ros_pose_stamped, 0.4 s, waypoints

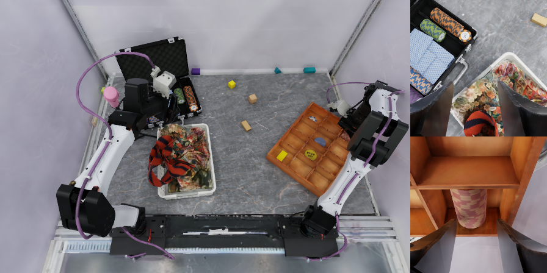R 357 -556 54, 0 0 -100, 74 -67 0, 48. L 369 179 248, 71 -49 -52, -57 -82 0, 52. Camera -155 38 960, 49 3 -87, 1 -100 -2
right_pose: {position: {x: 0.3574, y: -0.5556, z: 0.0536}, orientation: {x: 0.913, y: 0.408, z: 0.002, w: 0.001}}
right_gripper: {position: 0.0484}
left_pose: {position: {x: 0.3691, y: 0.1786, z: 0.2478}, orientation: {x: 0.831, y: -0.258, z: 0.470, w: 0.147}}
left_gripper: {position: 0.0525}

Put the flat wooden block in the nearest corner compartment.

right_pose: {position: {x: 0.4317, y: -0.4077, z: 0.0917}, orientation: {x: 0.939, y: 0.336, z: 0.065, w: 0.030}}
right_gripper: {position: 0.0440}
left_gripper: {position: 0.0529}
